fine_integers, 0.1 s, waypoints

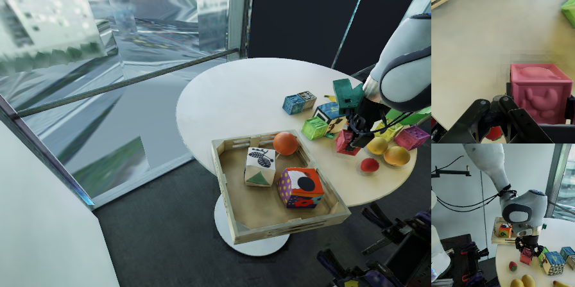R 459 -148 59, 0 0 -100, 64 -77 1, 50. Camera 323 445 518, 57 -39 -72, -56 -83 0
45875,-14829,5878,29465,10735,20,4990

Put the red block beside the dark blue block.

48930,-14379,13069,28730,12750,-31,1017
